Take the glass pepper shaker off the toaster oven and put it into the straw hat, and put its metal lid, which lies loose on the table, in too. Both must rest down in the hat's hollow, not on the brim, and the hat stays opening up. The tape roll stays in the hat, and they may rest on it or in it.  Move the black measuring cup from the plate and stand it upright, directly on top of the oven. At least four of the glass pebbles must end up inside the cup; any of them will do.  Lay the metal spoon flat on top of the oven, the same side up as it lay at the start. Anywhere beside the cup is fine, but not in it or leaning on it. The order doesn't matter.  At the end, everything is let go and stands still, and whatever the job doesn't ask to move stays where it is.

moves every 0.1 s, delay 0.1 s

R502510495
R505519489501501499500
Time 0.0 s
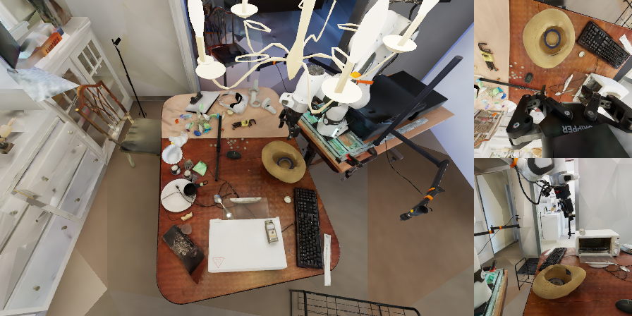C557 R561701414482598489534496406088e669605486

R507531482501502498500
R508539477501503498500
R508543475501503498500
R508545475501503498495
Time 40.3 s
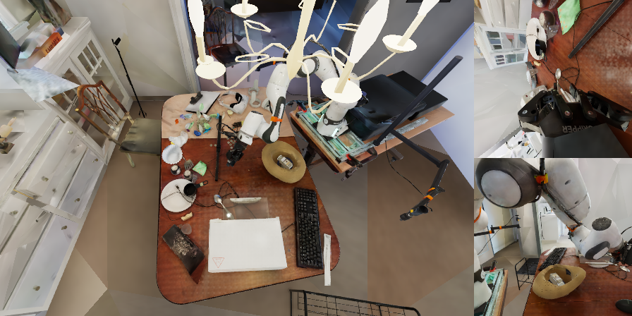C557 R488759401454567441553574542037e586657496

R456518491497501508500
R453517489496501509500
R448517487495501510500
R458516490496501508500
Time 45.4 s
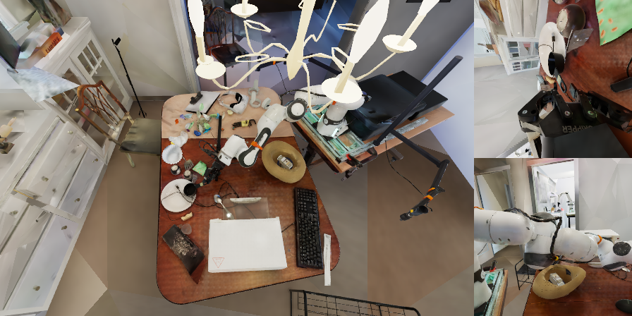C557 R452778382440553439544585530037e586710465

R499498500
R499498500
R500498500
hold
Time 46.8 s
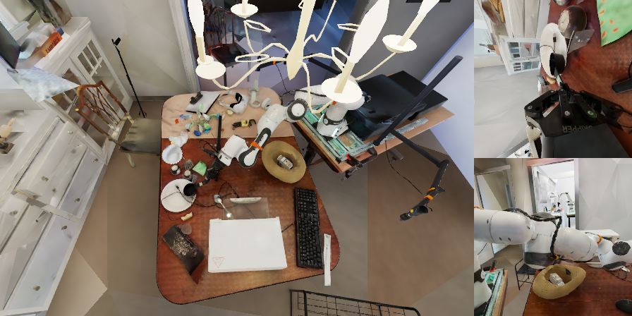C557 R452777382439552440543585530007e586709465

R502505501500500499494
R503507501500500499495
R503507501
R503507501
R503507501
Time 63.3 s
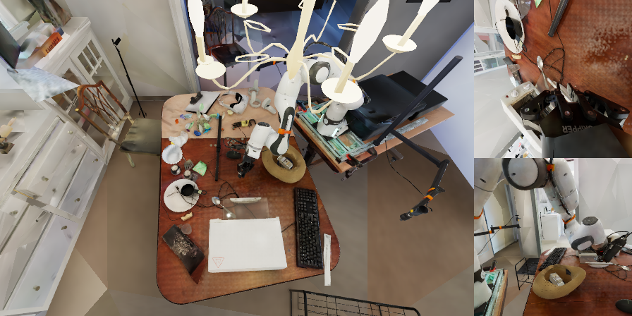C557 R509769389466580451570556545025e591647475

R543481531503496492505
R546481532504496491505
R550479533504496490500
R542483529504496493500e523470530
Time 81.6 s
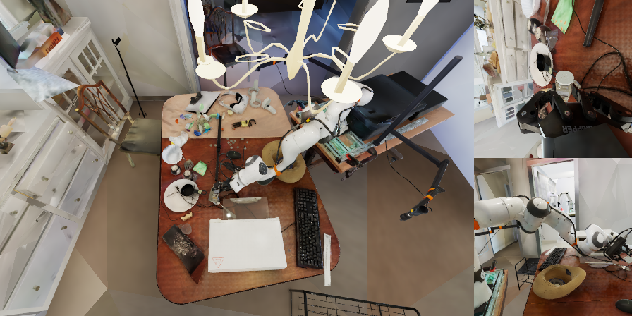C557 R468777370425566495565575513043e607691425

R500497499
R500497499
R500498500
hold
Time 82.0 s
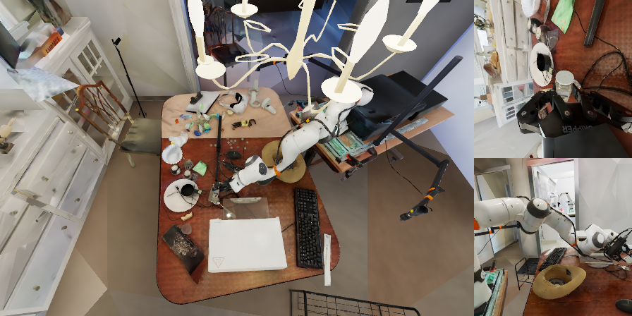C557 R468777369425566495565575513043e606692426

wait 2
R499506499
R497512498
R496518496
R494523495
R495523496
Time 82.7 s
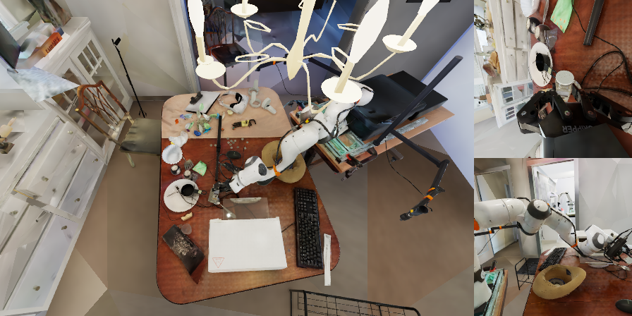C557 R468779369425566495565575513043e606694426

R496521496
R498515499
R501510502501499500490
R504504505
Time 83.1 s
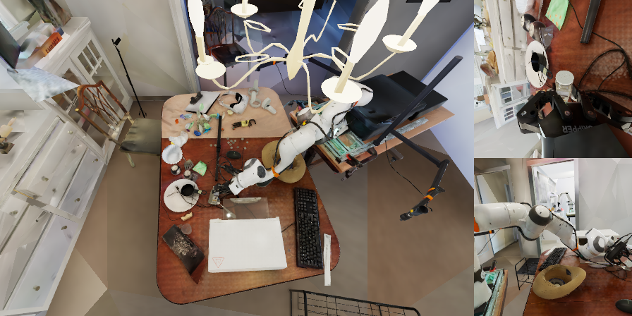C557 R467785369425566495565575513043e604700429

R506502507501500499490
R509502511501500497490e502478494
R512501515502500496490e503471492
R516500516502500494490
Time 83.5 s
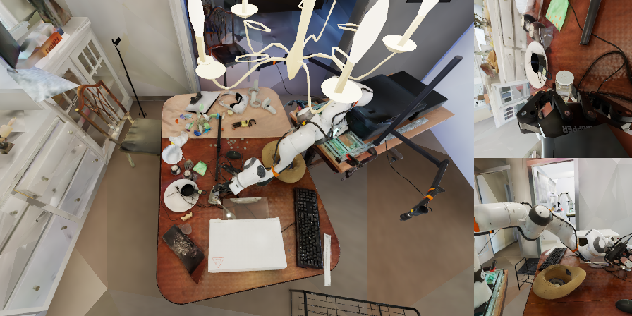C557 R467786370425566495565575514043e604699429

R519499516501501493490
R521499515501500492490
R523499515502500492490
R525499515502499491490
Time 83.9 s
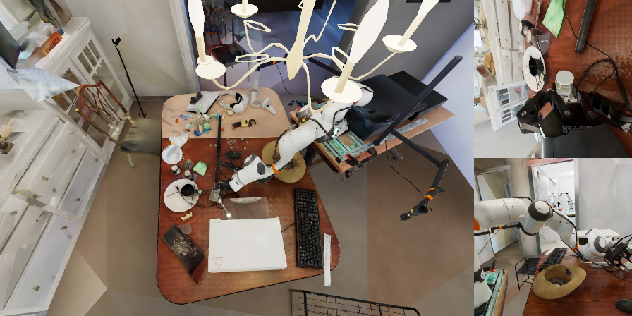C557 R469785375427568496567573514043e604693428

R526499516502499491490
R528499516502499491490
R529500516503498491490
R531500515503498490490
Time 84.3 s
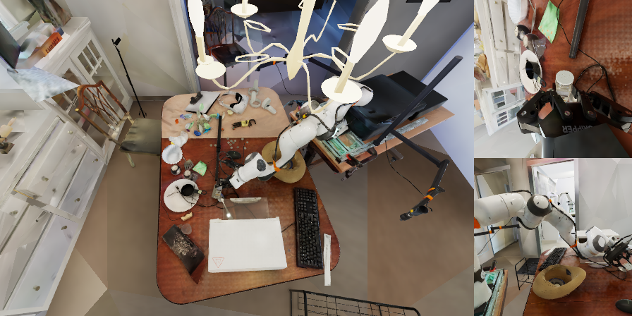C557 R472785379431572497571569513043e604686427

R533500514503498489490
R535500513502498488490
R536499514503498488490
R537499514503498488490
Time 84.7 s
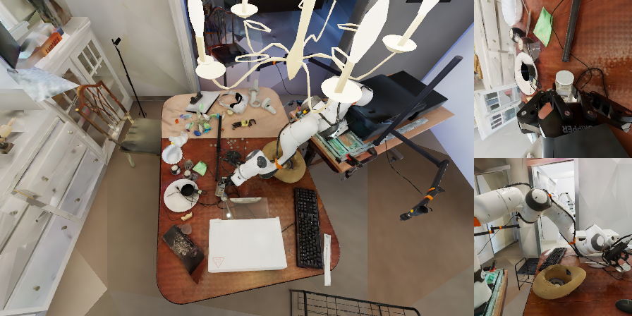C557 R478784382436577498576563514043e605678427

R539500513503498488490
R540500512503498487490
R541500511503498487490
R538499510503498488490
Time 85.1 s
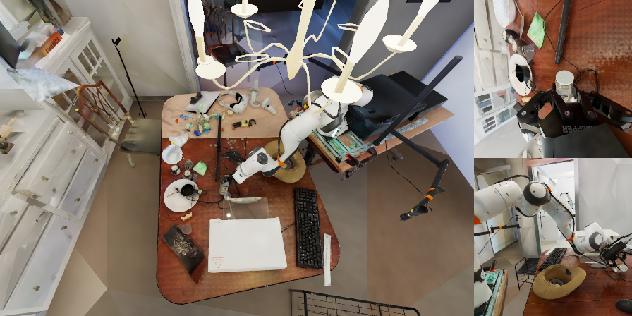C557 R483784385441581499580558515043e605672428

R534496508503498490490
R526486507502498492490
R518477507502498493490
R513466509502498495490
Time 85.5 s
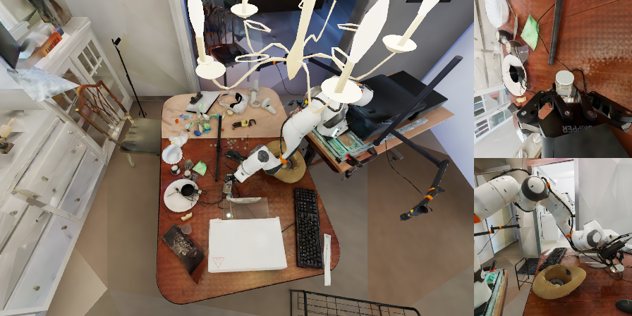C557 R487783386446584500583553516043e606665430

R511458511501498495490
R511458512501498495490
R513461512501498495490
R516474509501498495490
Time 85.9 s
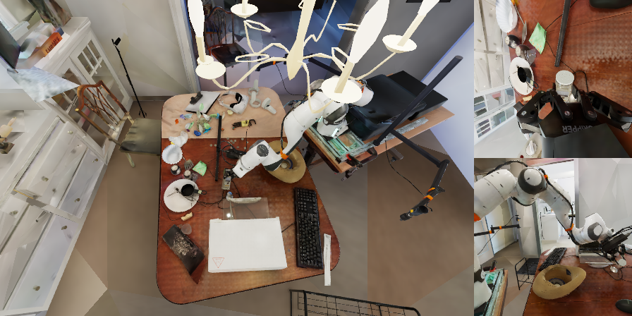C557 R486772388447585500584553516043e607658432

R518487505501498496490
R518497503501497496490
R517502502501497496490
R516502501501497496490
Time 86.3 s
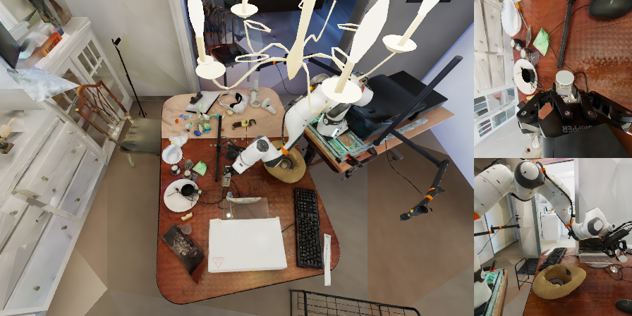C557 R486766390447585500584552515043e607653434

R514500500501497497490
R511498500501498497490
R507497501
R504497502
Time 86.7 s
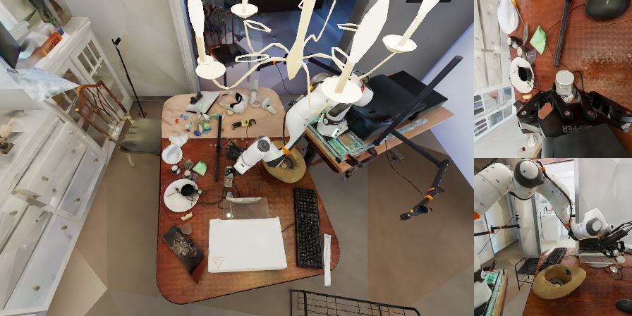C557 R489767390449586500585550518043e608652434

R501499502
hold
R499502501
R499502500
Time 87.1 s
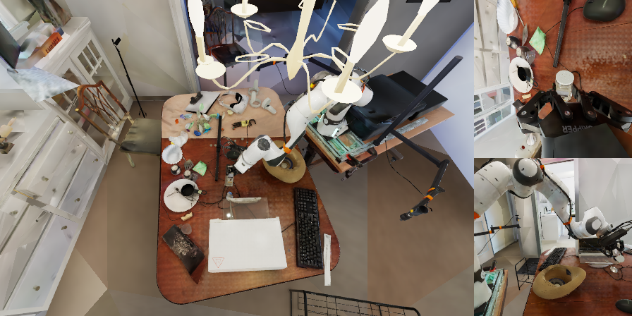C557 R490766390450587500585549518043e608650435

R499502499
R498501499
R498501499
R498501499
R498501499
R498501499
R508498502499499499490
R518496506498497497490
R532492510496495494490
R543486514495494492490
R548481517494493491490
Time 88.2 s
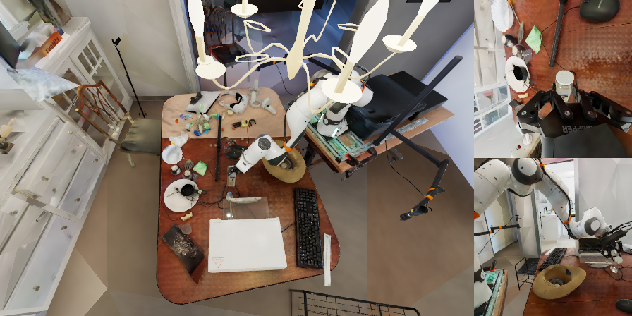C557 R494767391454589498587546520043e608647437

R552477519493493490490
R555477519493492490490
R556478520493493490490
R544483516494495493490
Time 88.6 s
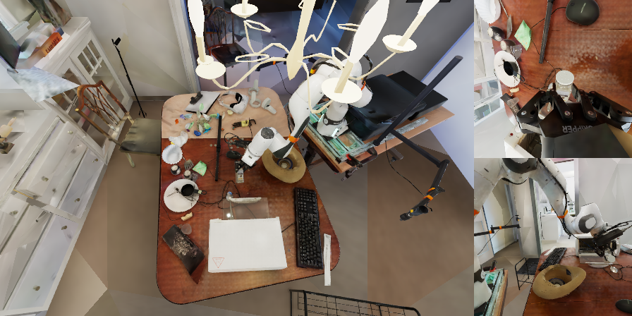C557 R506763395463593491589538524043e609636447

R544484516495495493490
R545485517494495492490
R550485518494495491490
R539487517495496493490
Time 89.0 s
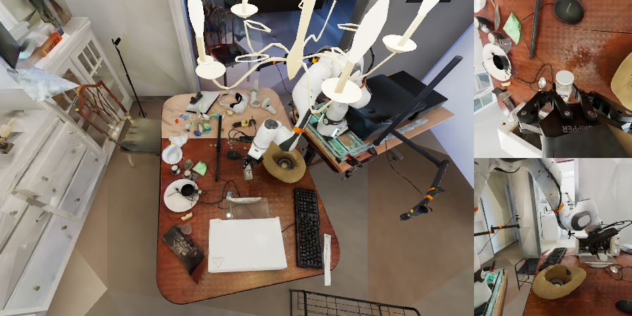C557 R518760398472595484590532528043e612628456

R540486519496496493490
R544485519496496492490
R549484520495495491490
R539486518496497493490
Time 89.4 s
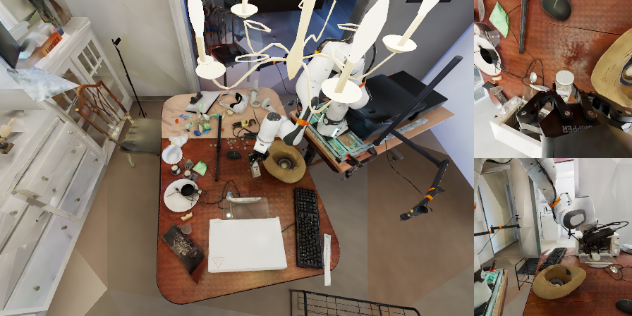C557 R529757402480596479591526532043e615622464

R539486520496496493490
R542487521496496492490
R547487522496495491490
R537489519497497493490
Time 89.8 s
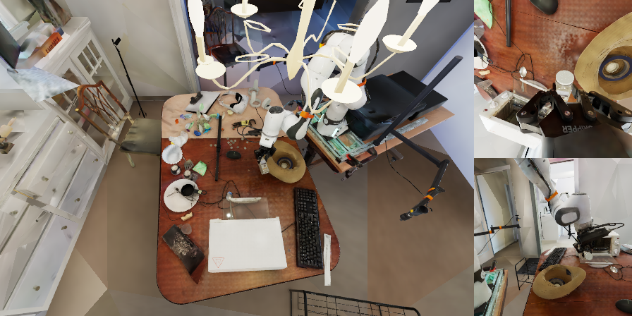C557 R541754406490596474591520537043e621617470

R537491520497497493490
R540493521496497493490
R545495523495496491490
R534495520496497494490
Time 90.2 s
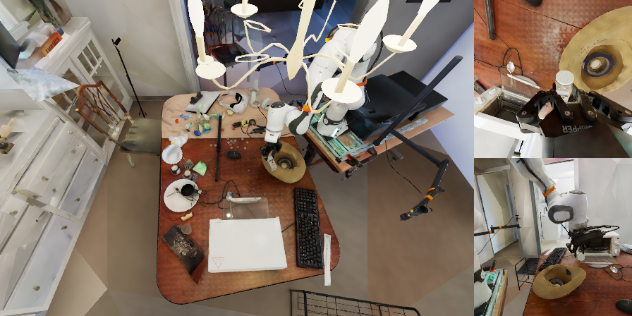C557 R552753410499595470590513542043e626613473

R534498522496497494490
R535500522496497493490
R541503524495496492490
R531501519496498494490
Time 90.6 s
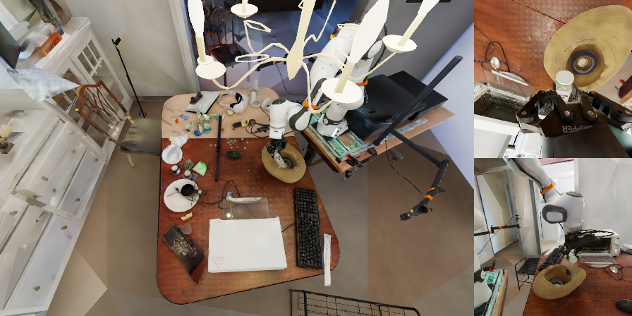C557 R563754416509594467588508546043e631611475

R530504520496497494490
R532508520495497493490
R535511521494496492490
R530522520495498494490
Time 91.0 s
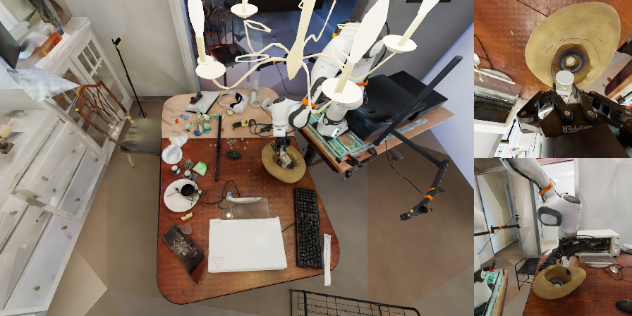C557 R573757421518592465586502551042e633610476

R523530517496499496490
R517535512497501497490
R508540507498502499490e460518509
R501541503498503499490e456521510
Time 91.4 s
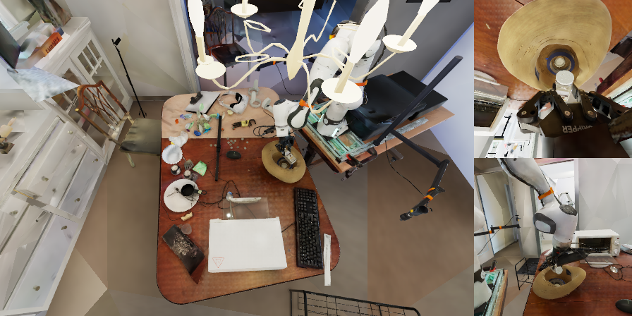C557 R582764426524590464584500555042e630611477

R497538500498503500490
R495533499498503500490
R492527497498503500490
R491519496498503500490
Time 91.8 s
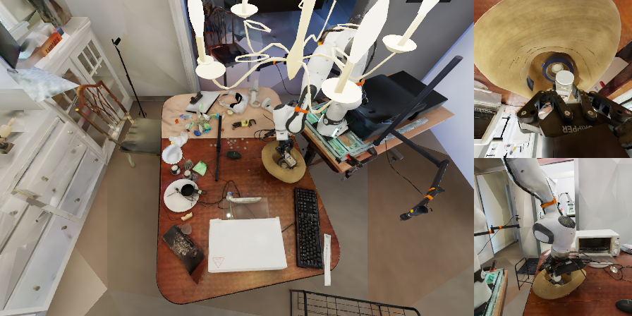C557 R584774428525590463584499555042e620616479

R491515496499503501490
R491513498499503501490
R492513499
R493514499
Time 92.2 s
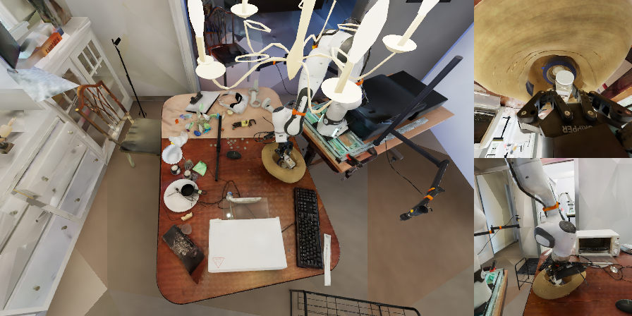C557 R583778427525589463584499555042e615619479

R493515499
R493515499
R493512500
R493509500
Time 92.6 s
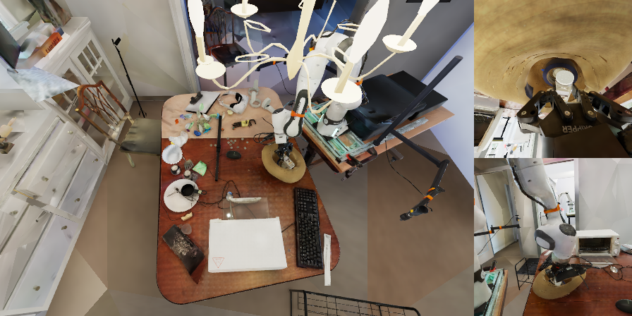C557 R583781427525589463584499555042e613621480

R493507501
R492505501
R493505501
R494504501
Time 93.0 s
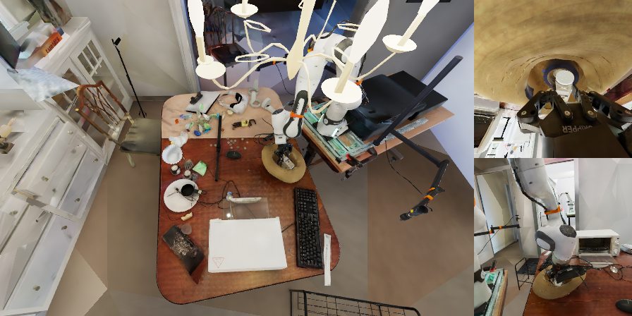C557 R583782427525589462584500554042e611622480

R496504501
R498502501
hold
hold
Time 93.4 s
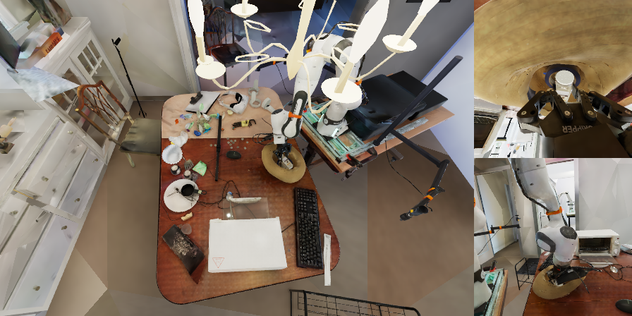C557 R581783427524589461585500552042e610623480

hold
hold
hold
R501499499500499500514
R501499500500500500511
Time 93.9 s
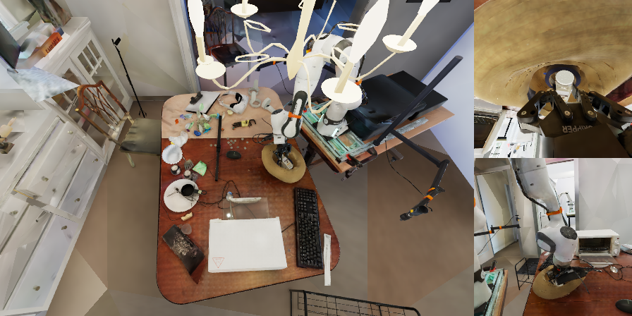C557 R581783427524589461585500553042e610623480

R500499500500500500511
hold
hold
hold
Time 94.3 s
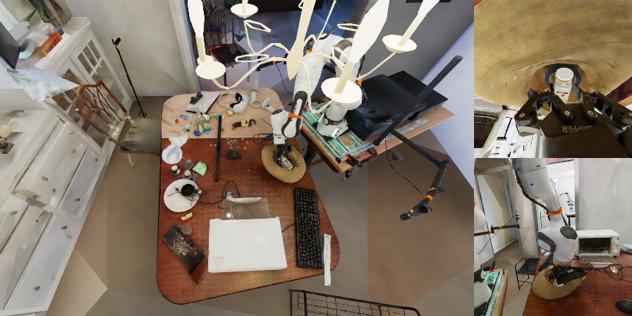C557 R581783427524589461585500553054e612622480

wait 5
R500488503
R499477505
R499455505499502500500
R500436506498505499500
R498431503498507499500
R496433500498508499500
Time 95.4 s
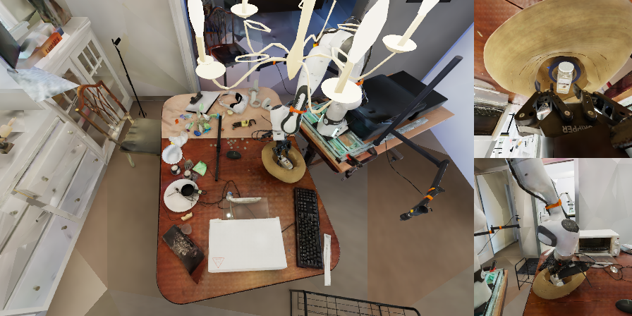C557 R579772426523588458586502551054e618617479

R488453491499509498500
R481472483498509497500
R478488480498508497500
R471498474497508496500
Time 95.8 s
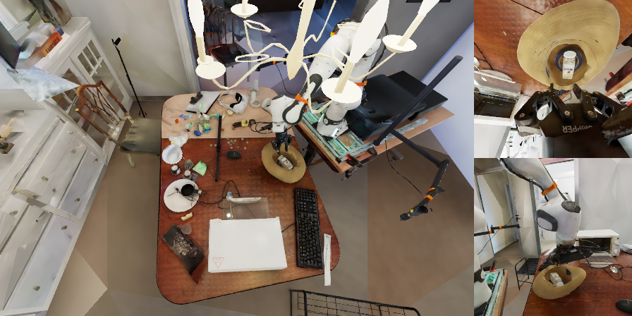C557 R573757424519587455589504545054e632610478

R466503470496508495500
R461507466495508495500
R468509471496506496500
R466512472497507496500
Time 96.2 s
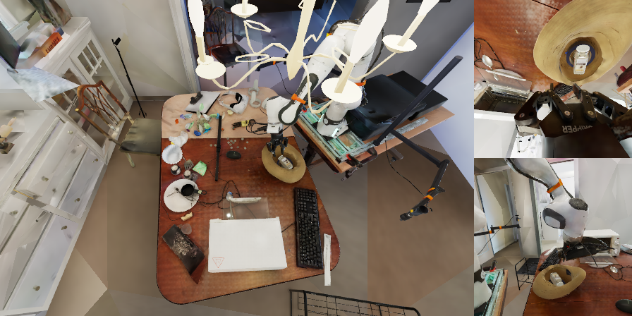C557 R564755417517585450592505539054e627613479

R464514472497507496500
R459514470497508497500
R466513476498506497500
R464516477498506497505
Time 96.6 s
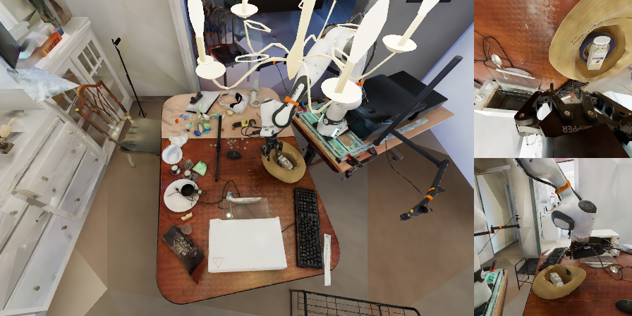C557 R555755409515583446594505533054e619617479

R462518476499507497505
R457520474498508497500
R465519478499506497500
R464522478498506497500
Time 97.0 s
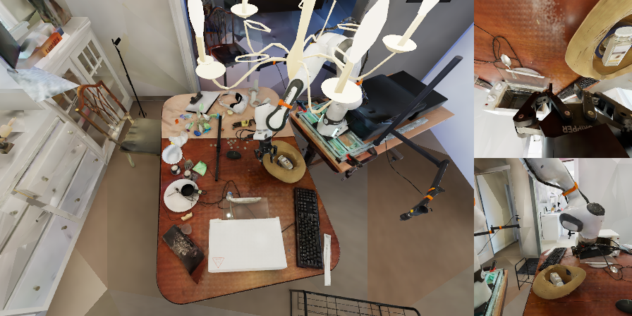C557 R546757402513581442596505527059e611622478

R461525478498507497500
R457526476498508497500
R464525480499507498500
R463528479499507498500
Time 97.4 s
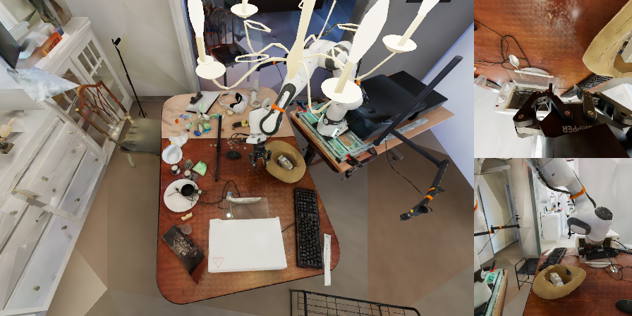C557 R536760396510579439597504522059e604629477

R462530479499507498500
R458532478498508497500
R464529482499506497500
R463532483499507497500
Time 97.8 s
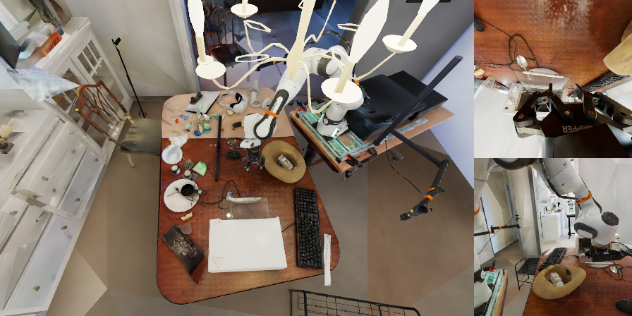C557 R527764390507577436599504516059e597637475

R461534482498507497500
R458536480498508498500
R465533484499507498500
R464536484499507498500
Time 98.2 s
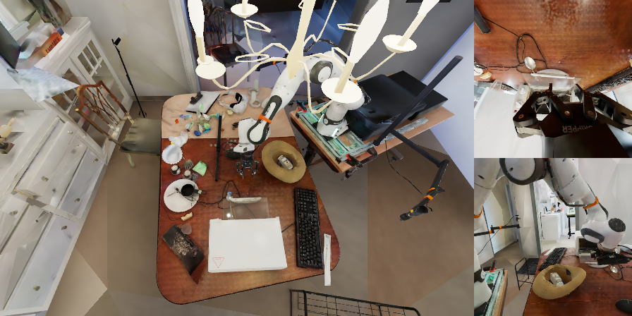C557 R517769384505574433599504511059e592646473

R462537483499508498500
R458538481498508498500
R465535485499507498500
R465536486499507497506
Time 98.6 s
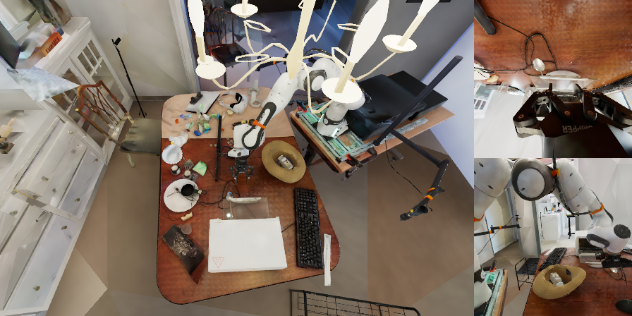C557 R508775379501572431600503505059e587657469

R467535487499507497506
R468533488499507497500
R472532489499506497500
R477530492499505497500
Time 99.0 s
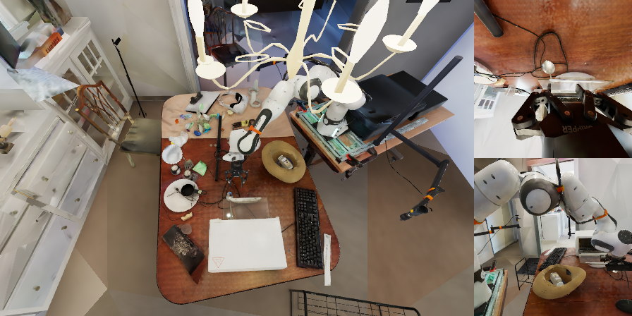C557 R499780374497571429600503499065e585667466

R484525496500503497500
R486524498500503497500
R488522500501503497500
R489522501501503497500
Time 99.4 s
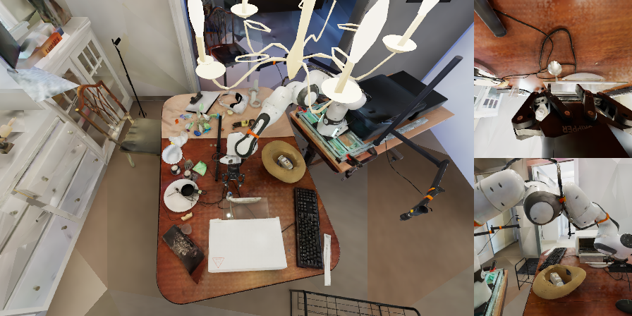C557 R494783371495569428600503496065e584675463

R490522501501502497500
R491522501501502497500
R491523501501502497500
R493523502502503496500
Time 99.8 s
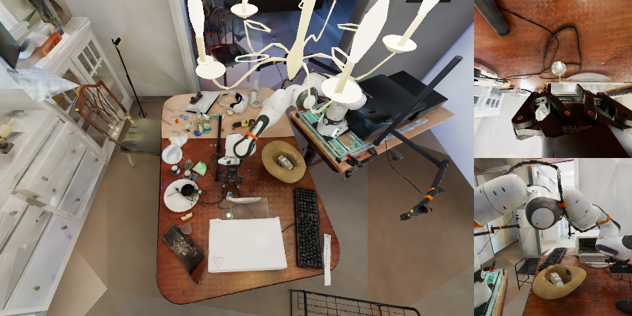C557 R492784370495568427600503495065e584678462

R495522503502502496500
R497520505502502497500
R499519506502501497500
R500518507502501497500
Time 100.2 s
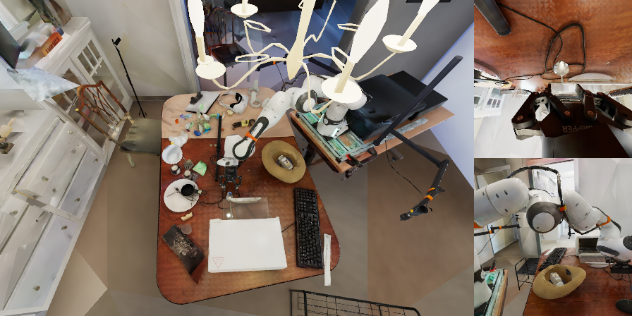C557 R490785369494568427600503495065e584681461

R500518507502501497500
R500515506502501497500
R500511504
R500505502
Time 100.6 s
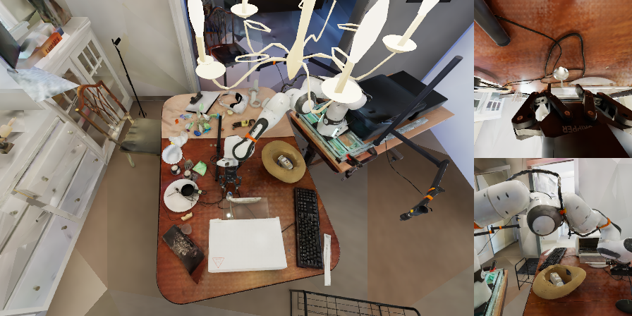C557 R490789370495569428600500494065e584683461

hold
R500497499
R500497499
R501498500
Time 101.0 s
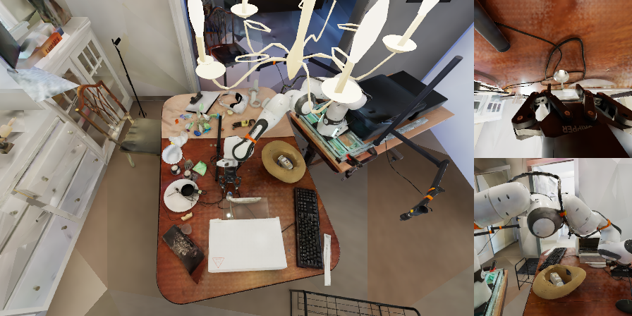C557 R490790370495569428600500493065e584685461

hold
R502500501
R502500501
R502500501
R502500501
R502499501
R501507498
R501512496
R500517494
R498517493
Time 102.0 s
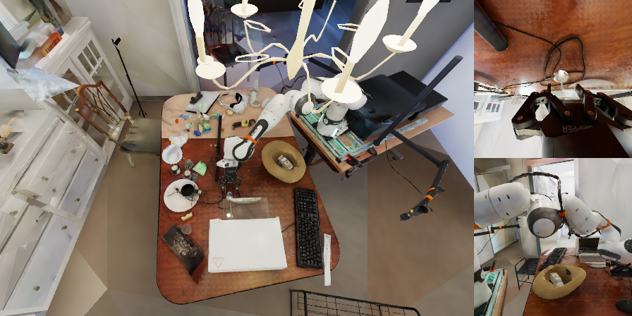C557 R491791370496570429600499494065e584686460

R495516493
R493514493
R492513493
R492512494
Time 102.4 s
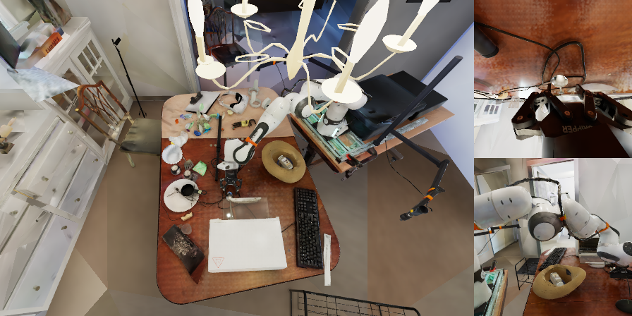C557 R491795369497570429600499495065e585689459

R493512494
R493511494
R493509496
R493506497
